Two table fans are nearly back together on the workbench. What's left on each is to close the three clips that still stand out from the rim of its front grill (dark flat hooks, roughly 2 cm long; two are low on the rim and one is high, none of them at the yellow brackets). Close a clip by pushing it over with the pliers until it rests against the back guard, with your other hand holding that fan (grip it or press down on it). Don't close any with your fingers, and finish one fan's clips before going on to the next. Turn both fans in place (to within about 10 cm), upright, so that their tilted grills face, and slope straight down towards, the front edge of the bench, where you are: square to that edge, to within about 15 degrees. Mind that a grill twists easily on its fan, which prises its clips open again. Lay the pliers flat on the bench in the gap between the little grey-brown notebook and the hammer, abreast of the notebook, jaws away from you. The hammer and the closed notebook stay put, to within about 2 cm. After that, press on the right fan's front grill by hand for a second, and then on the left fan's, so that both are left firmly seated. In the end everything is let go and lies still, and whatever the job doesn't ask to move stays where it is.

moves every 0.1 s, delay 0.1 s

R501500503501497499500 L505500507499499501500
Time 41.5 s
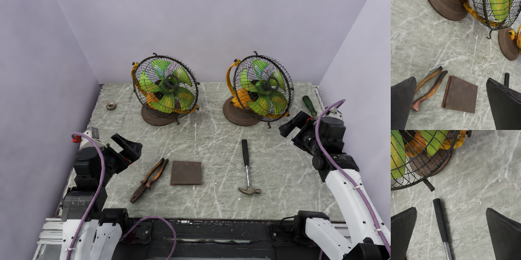C555 R585675368500552585584547471088 L442667347511539591578440516089

R502500507501494497500 L510501514498498502500
R505500514503487494500 L517501525497495505495
R509498520505481491500 L518496534499490506495
R511492523508478489494 L518488540502486507492
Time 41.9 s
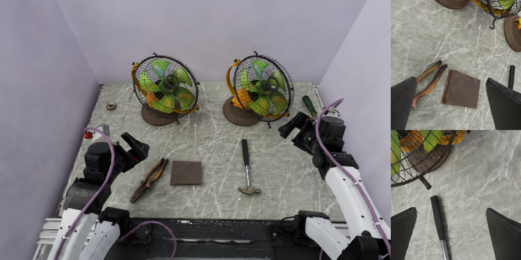C555 R586678369496555583585545474088 L449672349514548587582445517086

R509485524511476489494 L518479542506482506495
R505478523513477489500 L514469541511482504500
R506476522514477489500 L518467538513482503495
R509479520513477489500 L522471535512483503495
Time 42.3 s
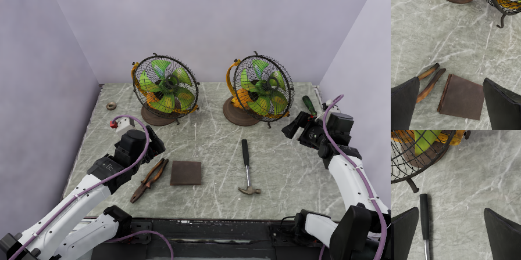C555 R590681374485556582591540490083 L458677358503556583587458526080

R511481518513478490500 L525471533511483503500
R512484517513478490495 L529475532510484503500
R511485516513477490495 L529478530510483503500
R511485515513477490500 L528481527510484503500
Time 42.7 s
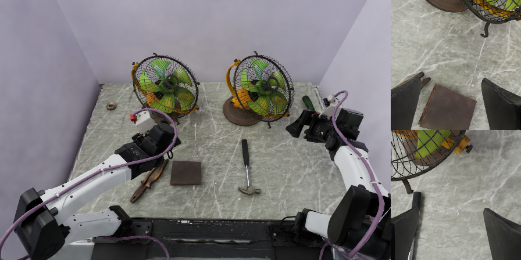C555 R594680377474553581594534507080 L469677365491554584588465532076

R511486515513477490500 L528484526509485504492
R510489513512477491500 L527487525508485505492
R509492511511478492500 L525489524508485505495
R507494511511478493494 L524492526508486506500
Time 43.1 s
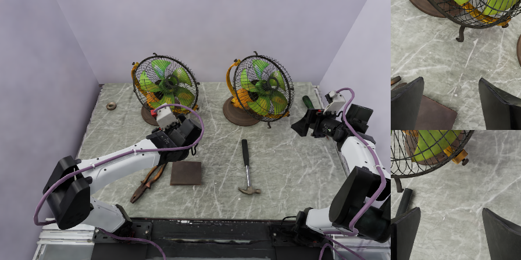C555 R599680382464549579593526526079 L482678372481550584586468539069

R505495512511478494494 L522494527508486507500
R504495512512478494500 L521494529508487508500
R502496514512479495500 L518495533509488509492
R500496515513479496500 L515496534509489509492
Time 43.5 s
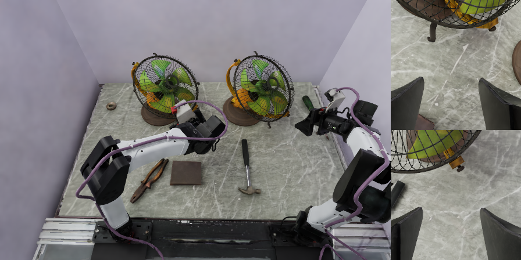C555 R602681385453546575588518544073 L493682380470546583584472546068

R498497516513479496500 L512496537509489510494
R496497517513480497495 L509495537509490509495
R495496515512482498495 L504493535508491509495
R494495513511485499500 L497491530508492508500
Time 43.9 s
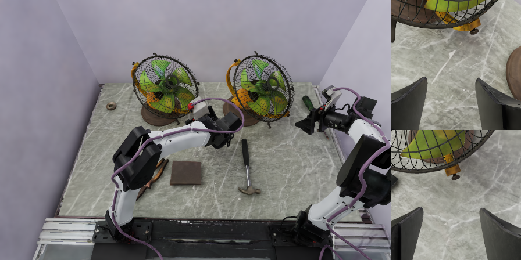C555 R602683391443543570580510559070 L502687389462541583583476550059

R493494511509487500500 L493488528507492507500
R492493509508488500500 L490487525507493507500
R493492507507490501500 L490485520506494506500
R493492505506491501500 L490486516505495506500
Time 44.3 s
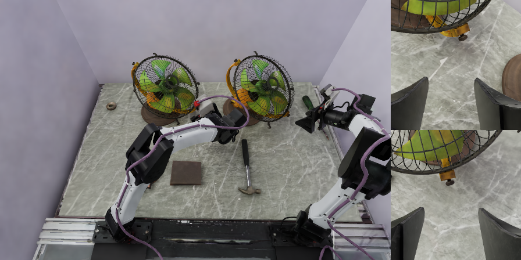C555 R603684394438540568575504566069 L504689395458537583582477552058

R492493504505492502500 L492485516505495505500
R492493505505492502500 L492485517505495505500
R492494505505492502500 L491486517505495506500
R491494505504492502500 L489487516505495506500
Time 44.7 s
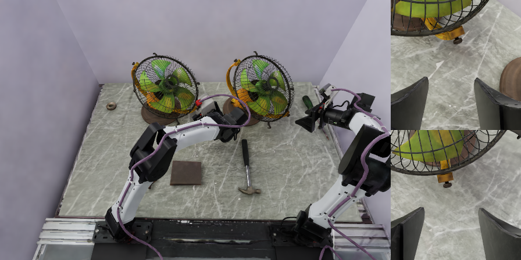C555 R603685396436539566572501569069 L505690398456535583582477553058

R491493505504493502500 L490487516505495506500
R491492504504494503500 L490485514505496505500
R492492502503495503500 L491483512505496504500
R493492501503495503500 L490482509505496504500
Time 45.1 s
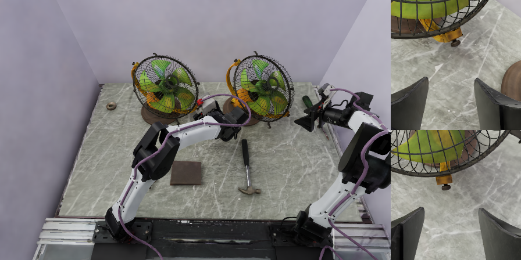C555 R602685397434538565570500571069 L505691400455534583582479553058

R493492501503495503500 L490482509504496504500
R494492501502496503500 L490482509504496504500
R494492501502496503500 L490483508504496504500
R494493501502497502500 L490486506503497504500
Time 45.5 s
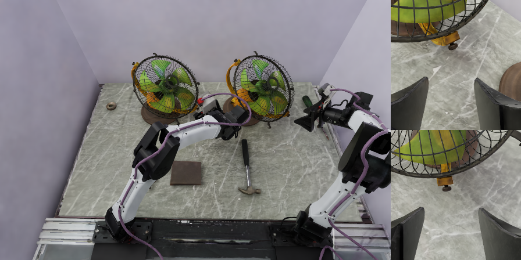C555 R602685397433537564569500572069 L505690401454532583581477554058

R495495500501497502500 L491493502501498504500
R497499499 L495497500
L499499499
hold
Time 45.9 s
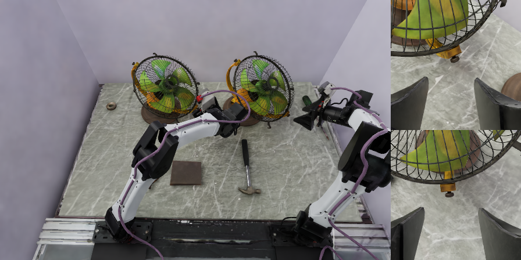C555 R600683397430534563567500574069 L502687403451529582581479555058

hold
hold
L502499500
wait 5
R495509503500498499491 L497506505500498499493
R490518507500496499491 L493513510500496499493
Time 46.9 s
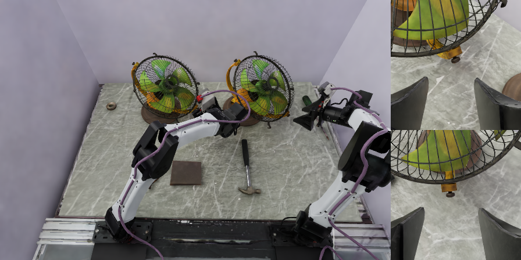C555 R600683397430534563567500575067 L502687403451529582581480555057

R485524510500494499483 L489517515500493499489
R482524513501493499489 L484522517500491500493
R483518513503493499492 L482521515499491500495
R487510513504494498500 L483517511500492500500
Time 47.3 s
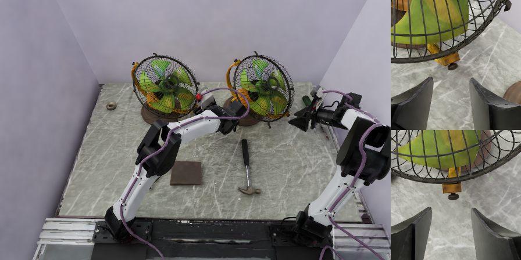C555 R596691399426536557563504578050 L501690407447529580578479559045

R491505512505495498500 L486512508500493500500
R491501510505495499500 L489508507501494500500
R491499508504496499500 L490506506501495500500
R490498507503496499500 L489506505500495501500
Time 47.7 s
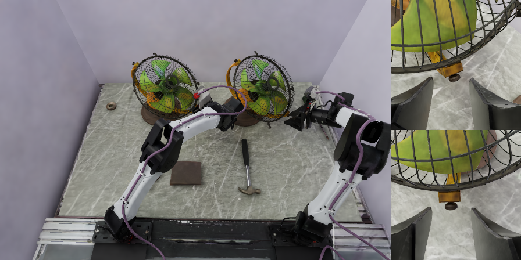C555 R593694402424536554559502581049 L498693411443530577574479564045

R489497507503496500500 L488505505500495501500
R489497507503496500500 L488505506501495501500
R490498506502496500500 L488506504500495502500
R492498504501497500500 L490506502500496502500
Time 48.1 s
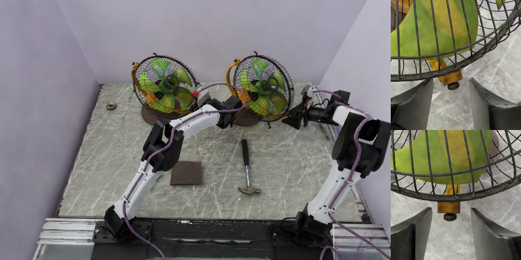C555 R590694404423535553557501582049 L497693413441530575572478566045

R494497503 L493506501501497502500
R496498500 L493506499
R497499500 L494505500
R497499500 L494506499
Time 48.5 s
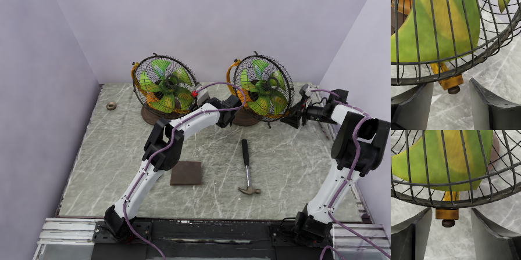C555 R590694405422535552555500583049 L496693413440530574571478567045

R497498500 L494506499
R497499500 L495507499
R497499500 L496507499
R498499500 L497507498
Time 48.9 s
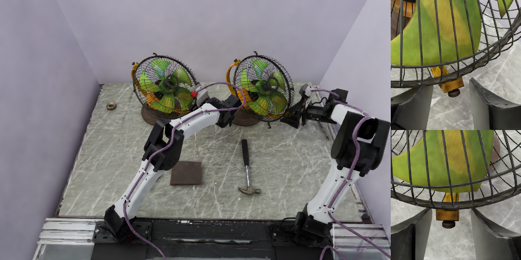C555 R589694405422535551555500584049 L495692414439528574570477567045

L498506498
L500504498
hold
hold
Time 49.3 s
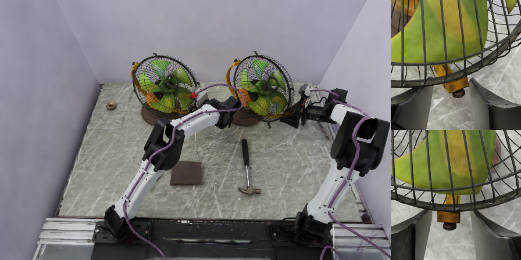C555 R589694405421535551555500584049 L494694413438528573570479568045

hold
hold
R501500500500500500460 L501499500500500499460
R501500500500500500460 L501499500500500499460
R500500500500500500463 L501499500500500499467
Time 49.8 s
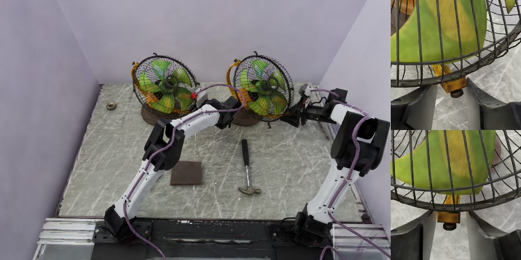C555 R589694405421535551555500584030 L494694413438528573570479568034

R501500500501500500477 L501499501500500498467
R501500500500500500477 L501499501500500498467
R500500500500500500477 L502499501
L502499501
L501499501
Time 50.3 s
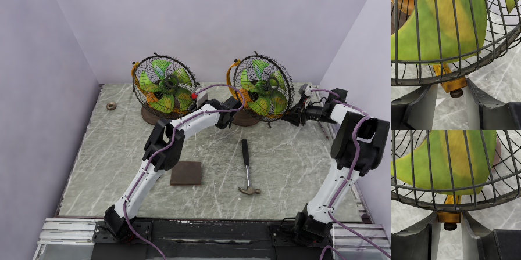C555 R589694405421535551554500584024 L494694413438528573571480568034

L502499502
L502499502
L502499502
L502499502
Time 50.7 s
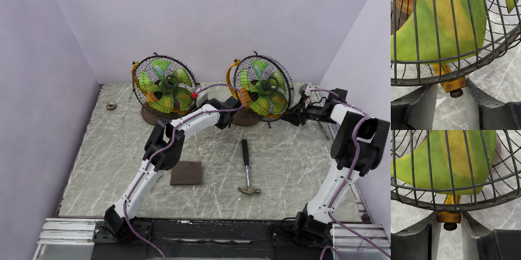C555 R589694405421535551554500584024 L494694413437528573571481568034

L502499502
L502499502
L502499502
L502499502
L502499502
L502499502
L502499502
L502499502
L502499502
L502499502
L501499502
L501499502
L501499502
L501499501
L501499501
L501499501
L501500501
L501500501
L501499501
R498500496500503500490 L500499498501503499490
R496499492500506500490 L500499494501505499490
R494498487500511500490 L498498490501508499490
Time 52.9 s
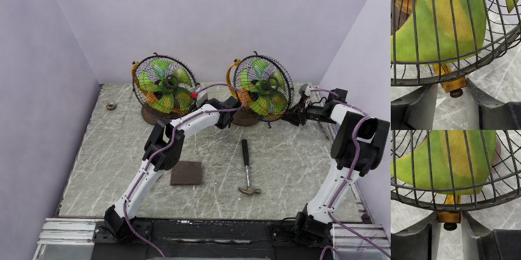C555 R589694405422534552555499584024 L494694412438529573571481568033

R491497482499515500490 L498498487501510499490
R489496480497518500490 L498497485501511499490
R486496481497520500490 L499497485500512499490
R483496483497521500490 L500496484500514499490
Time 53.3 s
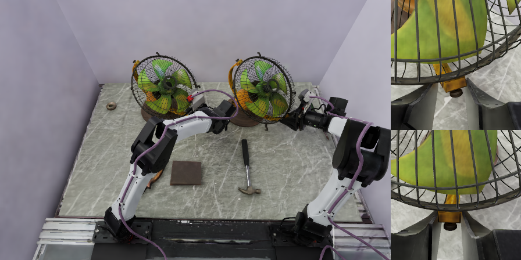C555 R587694400429533561564497576023 L492694409445528578577480561033

R481496483497523501490 L500496482500515499490
R481496484498525501490 L498496480500517499490
R481496486498526502490 L498496479500519499490
R481495488499526502490 L496496479500520499490
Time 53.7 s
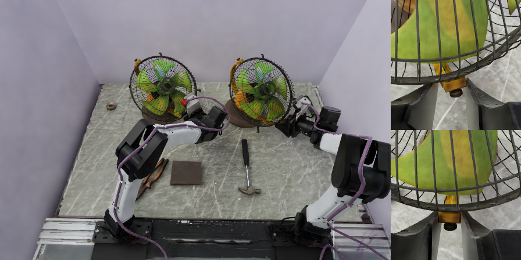C555 R581694393441535573577497564023 L489694404455529585584480551033

R482495490499527503490 L495495479500522499490
R483495492500528503490 L494496480500523500490
R484495493500529503490 L492495480500523500490
R486496494501530503490 L490495482500524500490
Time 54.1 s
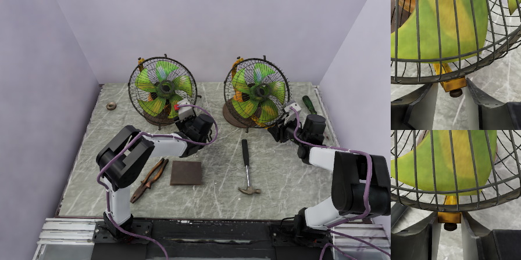C555 R573694389456537582588497548023 L485694398471529591591480535033

R488496496501531503490 L489495482500524500490
R489497497501531503490 L488495483500525500490
R491498498502532503490 L488495484500525499490
R496498499502530503490 L488495485501526499490
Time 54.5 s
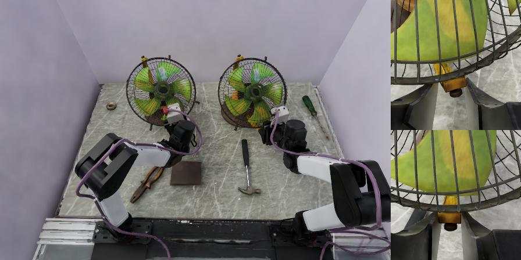C555 R564694387473538589595496530023 L479694393489531595596480517033

R501499500502528503490 L489496486501526499490
R509499501502522503490 L490496487501527499490
R513499503502518503490 L492496488501526498490
R516499503502515502490 L499497489501522498490
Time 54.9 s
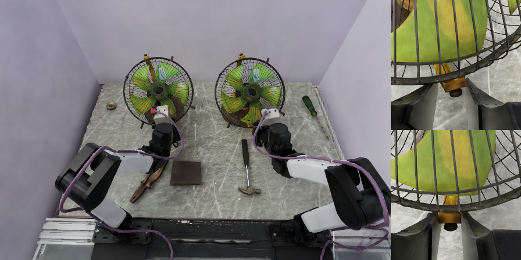C555 R559694386485537592598496517023 L471694391507532594598480499033

R516499504502514502490 L502497489501520498490
R517499504502513502490 L505498490501519498490
R517499504501513502490 L506498490501519498490
R516499503501512502490 L506499489501518498490
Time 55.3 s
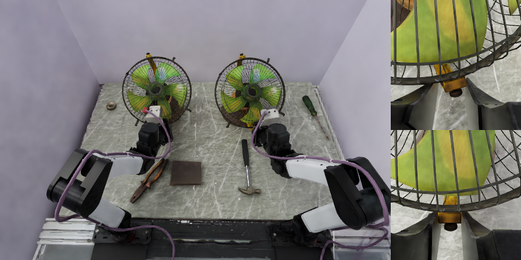C555 R559694386487537592599496516023 L466694390518532593597480488033

R515499503501511502490 L509499489501516497490
R515499503501510501490 L510499489501516497490
R514499503501509500490 L509500488500516497490
R514499503501508499490 L509500488500517498490
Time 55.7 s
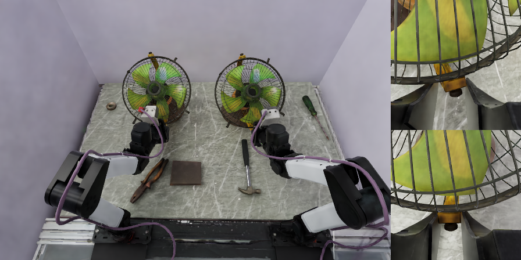C555 R559694386488537592599499513023 L464694390525532591596480480033

R514499502501508498490 L511500488500515498490
R513499502501507498490 L514500488500513497490
R513499502501507498490 L516500488500511497490
R512499502501506498490 L517500488499510497490
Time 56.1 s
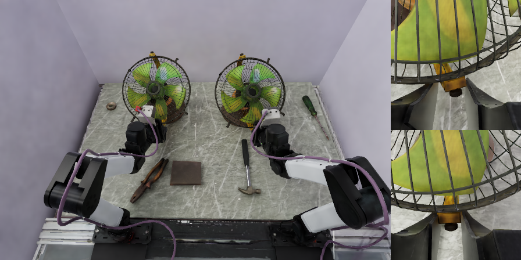C555 R559694386490536593599500511023 L462694391530531590595479476033

R512499502501505498490 L517500488499510497490
R511499502501504497490 L517500488499510497490
R510499502501504497490 L517500488499510497490
R509499501501503497490 L517500489499509498490
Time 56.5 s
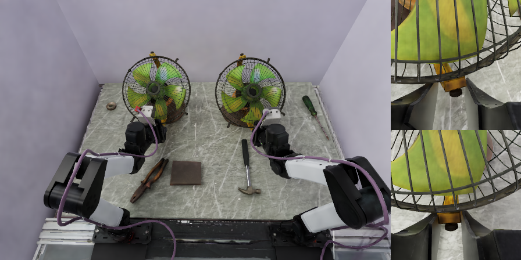C555 R560694386491536593600500510024 L462694390530531590595479475033

R509499501501503497490 L515500491499508498490
R509500501501503497490 L515500493499507498490
R509500501501503497490 L514500495499507498490
R509500501501503497490 L513500496499506498490
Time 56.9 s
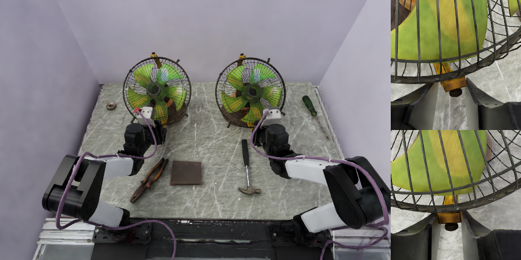C555 R560694386491536593600501509024 L462694389532531590594479474033

R508499501501503497490 L513500496499506498490
R508499501501502497490 L512500497499505498490
R508499501501502497490 L511500497499505498490
R508499501501502497490 L510500497499504498490
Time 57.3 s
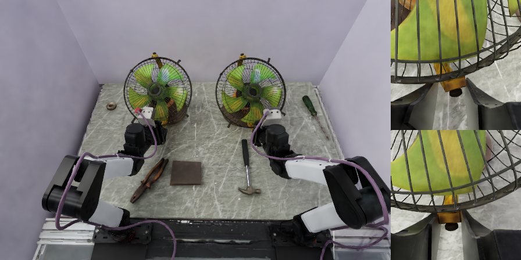C555 R560694386492536593600501509024 L463694388533531589594479472033

R507499501501502497490 L508500498499504498490
R507500501501502497490 L506500499500502498490
R507500501501502497490 L504500500
R507499501501502497490 L503500500
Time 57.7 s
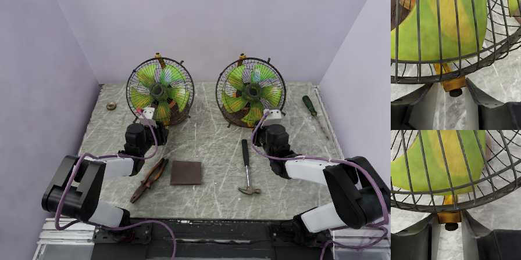C555 R560694386492536593600501508024 L464694388536531588593479470033

R507499502501502497490 L502500500
R507500501500502496490 L502500501
R503499502500503497490 L501500498
R499500503500504497490 L499500495
R495499505500505496490 L497500493
R491499506500505496490 L495500491
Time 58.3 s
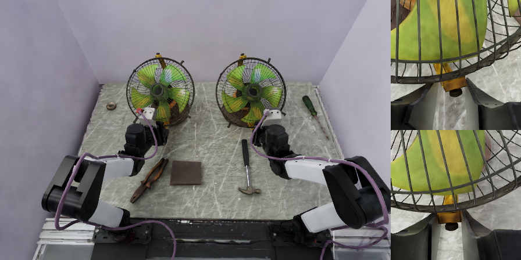C555 R560694386493535593600501507024 L464694387536531588593479469033

R488499507500504496490 L495500492
R485499507500503496490 L493500496
R487499506499500497490 L492500499
R488499504499498497490 L491500501499497500490
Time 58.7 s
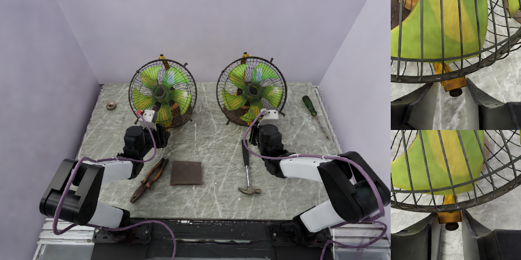C555 R559694388502534594600501498024 L465694385540530587591477466033

R489499503498495497534 L491500501499497500525
R489499502498495497534 L491500501499497500525
R488499502498494497532 L491500501499497500524
R475498501498487500500 L480505506500491506500
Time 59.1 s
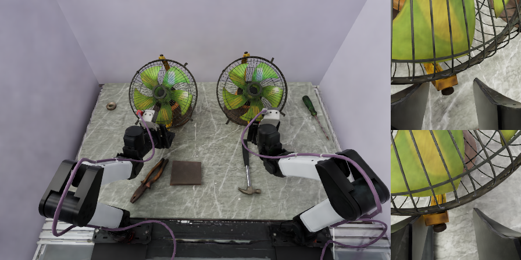C555 R563694388511534593599498489056 L469693383547529583587471461056

R473498501499486500500 L477507508501489509500
R474498500499486501500 L476508509501489509500
R476499499499487501500 L476508508500489509500
R477495491499488503500 L474504500500489508500
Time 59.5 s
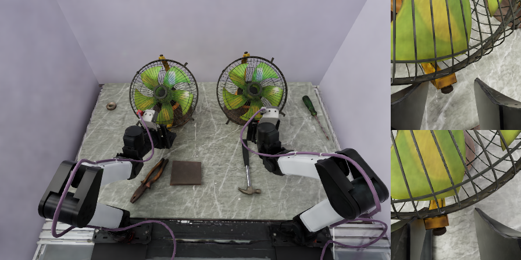C555 R563694389512535593599495489058 L470692383549528583586470459057

R479492482499488503500 L472500491500489507500
R485488471499490504500 L474499475498490507500
R491483463499492504500 L476503464496492507500
R497487459497494504500 L478510460493492508500
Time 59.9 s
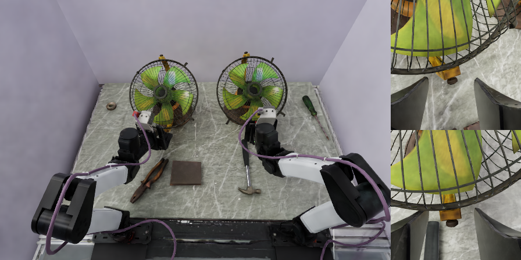C555 R559690386507534594600495495058 L466688379547525585588474459057

R503495459493496503500 L481525459488493510500
R508503460490498502500 L485537458484494513500
R510510463488499502500 L488543460482495514500
R511511461486499502500 L488543460479497517500
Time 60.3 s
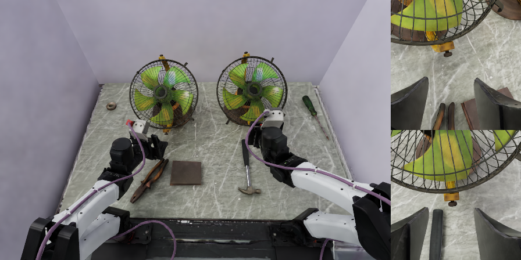C555 R560681376504532594600497496058 L463686367545528585589478460057

R513510458484499502500 L485540461477497519500
R514505456482500502505 L480533467474499521506
R513498457482501503505 L479522474474501521506
R512494461480503503505 L477507485475503521506
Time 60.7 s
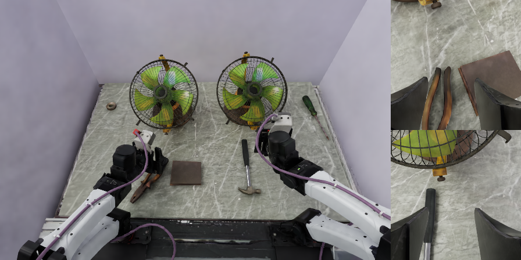C555 R564679366506542591600497495060 L462694356545548576589483458061

R513498463476504503500 L475500490475504520500
R512505470472506502500 L475501488474506520500
R511509475470507502500 L476503485473507520500
R507516485468508503506 L478505476473509521500
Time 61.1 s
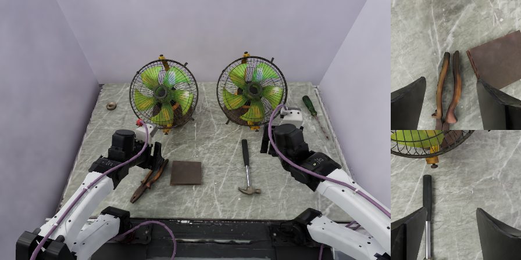C555 R568671359510554584599497490063 L458692355540568562589488456064

R504521491467509504506 L478504470474509521500
R500525494470509506507 L480508463476508520506
R497523493475508508500 L481512459478506519506
R495519492480508509500 L483513459482504518500
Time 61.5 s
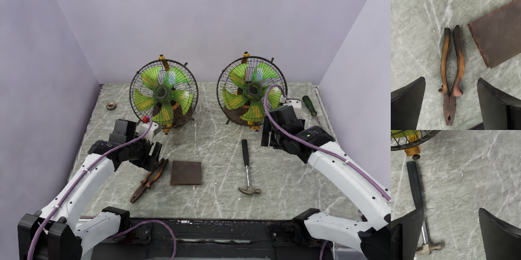C555 R571674360520573565598491480070 L455691349535583543585490449067

R494515492484506510500 L484509468486503517500
R494515494486507510500 L485505475490501515500
R494515494487507510500 L485503481492500514500
R494515495487507510500 L486502484494500513500
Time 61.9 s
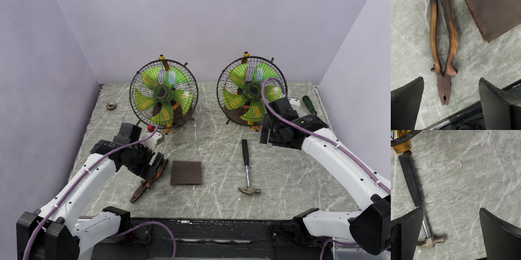C555 R572677361522581554596491474071 L454695340530591530583491445069

R493514495488506510500 L486501486495499512500
R493513495489506510500 L486500487496499512500
R493511493491505510500 L487500490497498511500
R493511493491505510500 L487500492497498510500
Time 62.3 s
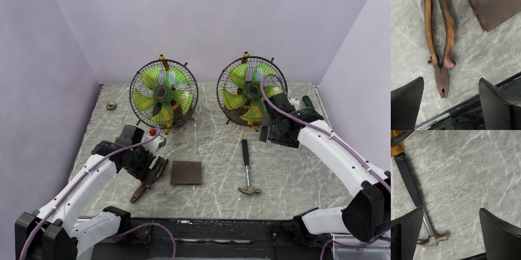C555 R572680362523585547595491470071 L453695337527593527582493443069

R493512493491506510500 L487500495497497509500
R493511494491506510500 L487500496498497509500
R493510494493504509500 L488500496498497508500
R493508492494503508500 L488500497498497508500
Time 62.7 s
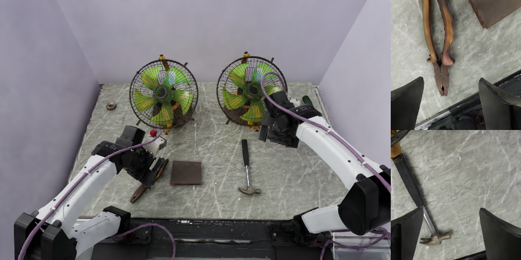C555 R572682362523588542594492466071 L453695336526593526582493443069

R493505492495502508500 L489500498498497507500
R493505492495502508500 L492499499499497506500
R493505492495502507500 L495498501500498504500
R493505493496502506500 L498499502
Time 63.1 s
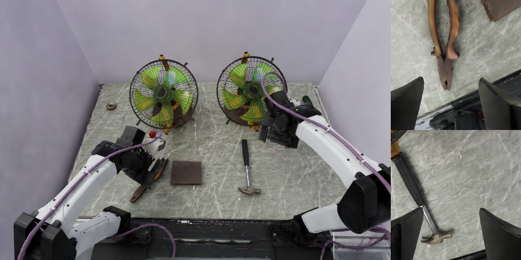C555 R572682362521589540593493465071 L450695335520595525583497444069

R494503495497501505500 L499500502
R496502497498500503500
R498502498
hold
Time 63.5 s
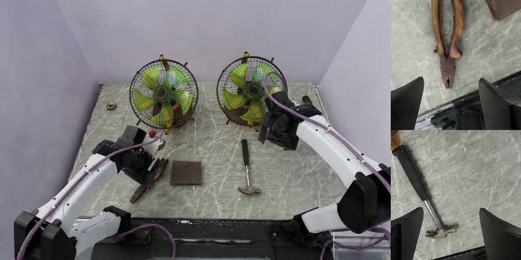C555 R570683360518591538593497464071 L450695335518595525584499445069

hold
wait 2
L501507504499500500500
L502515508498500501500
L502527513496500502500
